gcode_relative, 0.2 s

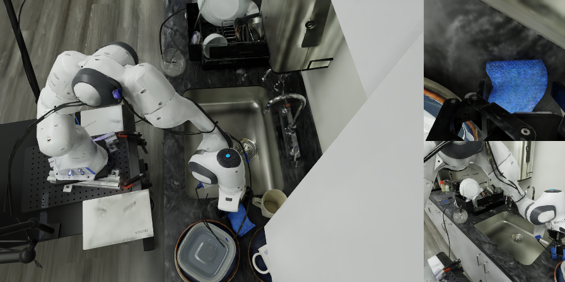R 546 -355 17, 8 -25 -97, 94 34 -1, 88. Camera 394 -605 1152, 10 44 -89, 98 -20 1

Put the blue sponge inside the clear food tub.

G91 G1 X-0.1 Y0.6 Z0.5 A-0.2 B-0.2 C0.0 S47.7
